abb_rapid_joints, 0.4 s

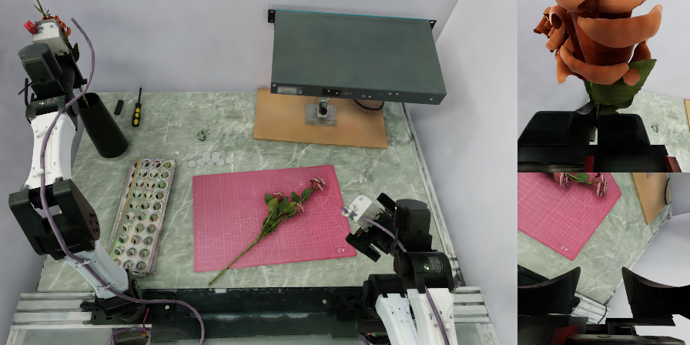R joints 0 24 34 -56 -9 -53, 164 -307 137, 70 15 -70, 63 -60 49, 86. L joints 17 101 94 -5 2 0, 530 460 323, 95 25 -20, 25 -97 0, 2. Camera -170 6 949, 52 -2 -85, -2 -100 1
T_ROB_R: MoveAbsJ [-0.3,23.6,34.2,-56.3,-9.0,-52.5], vmax, fine, tool0;
T_ROB_R: g_MoveTo 85.8;
T_ROB_L: MoveAbsJ [17.1,100.7,93.7,-4.8,2.4,0.3], vmax, fine, tool0;
T_ROB_L: g_MoveTo 2.0;

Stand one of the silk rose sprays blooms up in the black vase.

T_ROB_L: MoveAbsJ [17.2,96.3,77.2,12.6,2.6,0.4], vmax, fine, tool0;
T_ROB_L: g_MoveTo 0.0;
